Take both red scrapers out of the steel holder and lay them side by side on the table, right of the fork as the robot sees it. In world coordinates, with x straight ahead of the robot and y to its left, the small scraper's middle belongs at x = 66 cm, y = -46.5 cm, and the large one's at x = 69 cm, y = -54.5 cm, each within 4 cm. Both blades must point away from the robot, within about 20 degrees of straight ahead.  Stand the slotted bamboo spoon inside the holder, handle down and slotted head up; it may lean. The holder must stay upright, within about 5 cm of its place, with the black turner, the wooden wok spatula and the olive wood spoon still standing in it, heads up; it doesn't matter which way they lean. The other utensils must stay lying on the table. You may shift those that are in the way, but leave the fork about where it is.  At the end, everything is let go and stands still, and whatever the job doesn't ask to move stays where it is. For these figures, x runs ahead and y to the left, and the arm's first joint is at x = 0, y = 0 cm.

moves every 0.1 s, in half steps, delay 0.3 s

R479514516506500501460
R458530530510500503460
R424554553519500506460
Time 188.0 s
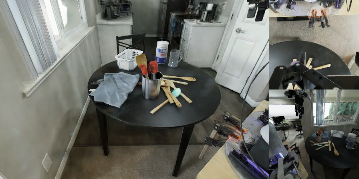C534 R613526390495596474419481445087e670463302

R400574569525500508461
R380588579527500510470
R371594582529502512479
R367594584529502512489
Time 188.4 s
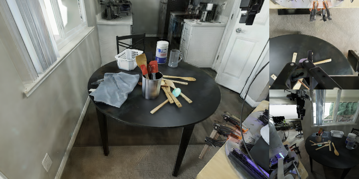C534 R608530396493598481420483443061e669462303

R367594586529502514500
R369592588529502514500
R369592590529504514500
R369594590529504512500
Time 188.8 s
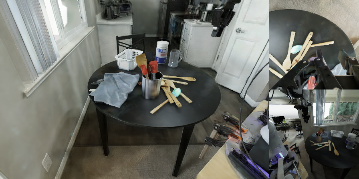C534 R589544409488599497421488440036e663458311

R367596590529504512500
R365596592529502512500
R366596596531502511500
R364594602531502511500
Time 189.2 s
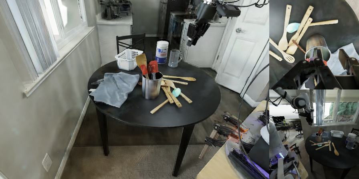C534 R571557422481597514422494438036e652453324

R363594604531502511500
R370590602529502512500
R378584599525502512500
R403566583519502508500
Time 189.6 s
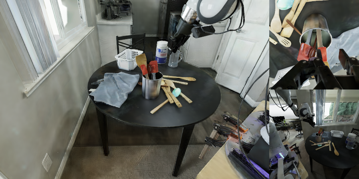C534 R552571433475592530422500438036e635454341

R422550569517500507500
R444524547510500505500
R463508531508500503500
R478496522
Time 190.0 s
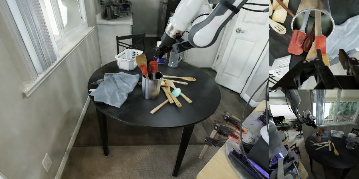C534 R538583444471586541422504438036e620460357

R487492515
R491492513
R493494511
R495496508
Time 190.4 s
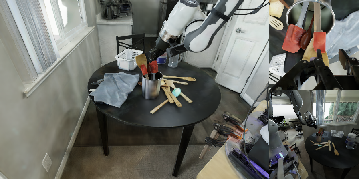C534 R533586448471585544422505438036e614464360

R496498504
hold
hold
hold
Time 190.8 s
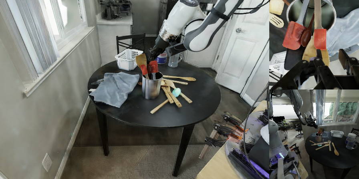C534 R532585449470584545422505438036e613464360

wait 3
R501528508496498498500
R501558516492496497500
R500558518492496497500
R498574526490494495500
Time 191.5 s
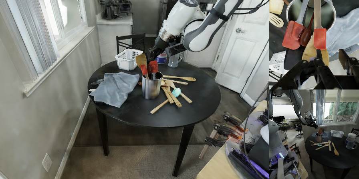C534 R532585449470584545422505438036e613464361

R496580528490492495500
R495590531488492495500
R494574527490494497500
R492576529490494497500
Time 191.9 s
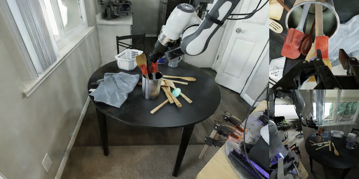C534 R533592451471586542422505437036e611467365

R488576527490492497500
R486572527492492497500
R486568525494494497500
R484560523494496497500
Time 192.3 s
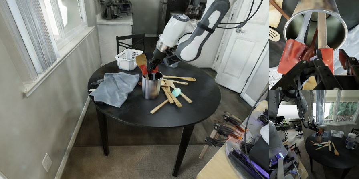C534 R533606455473589536424503435036e609474375

R482548520
R483538516
R489524511
R493518509
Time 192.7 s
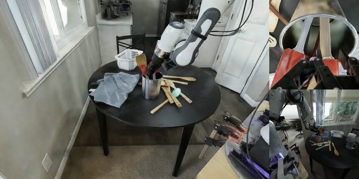C534 R532616458473590533425502433036e606481382

R493516509
R493516509
R493518509
R493520507
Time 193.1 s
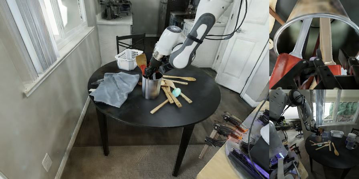C534 R530620460473591533426502433036e605485385

R493518507
R494512505
R494506505
R496502502
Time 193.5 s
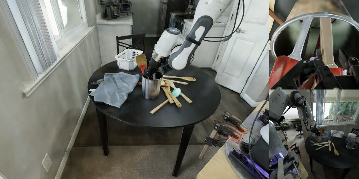C534 R529622461473591532426502433036e604487386

hold
hold
hold
hold
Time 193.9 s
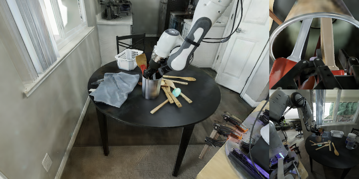C534 R529624461473591532426502433036e603489387

hold
R500500498500500500464
R502500498500500500464
R504500500500500500466
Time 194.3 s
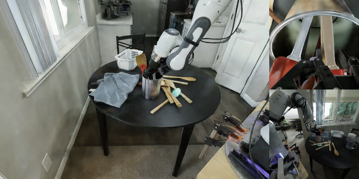C534 R529623461473591532426502433036e603489387

R504500498500500498474
R504500498500500498474
R504500498500500498474
hold
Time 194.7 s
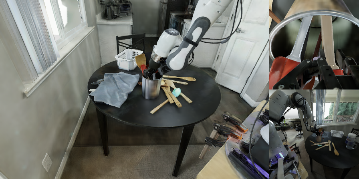C534 R528623461473591532426501433026e603489387

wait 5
R502482500
R500462500
R500432502
R498406502
R496372504
R500350504
R506334501
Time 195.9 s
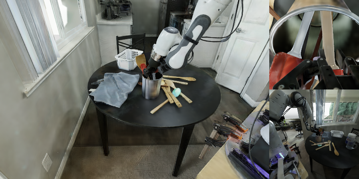C534 R528620462474591532426503433026e604486386

R510326499
R512340495
R513356493
R513390493
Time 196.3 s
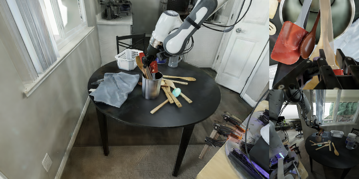C534 R525601464474591532426502433026e611478381

R514418495
R512452497
R512474499
R510488499
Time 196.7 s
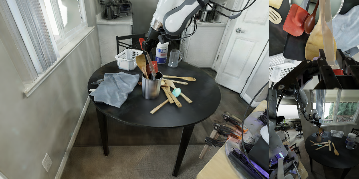C534 R525580464474591532426502433026e617469374

R510490501
R508488501
R506486503
R506486503
